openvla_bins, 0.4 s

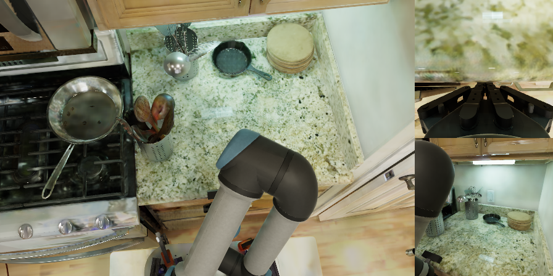R 44 239 1338, -6 -6 100, 99 -10 5, 1. Camera 1227, 0 -38 -93

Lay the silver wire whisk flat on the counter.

132 135 90 101 132 127 199
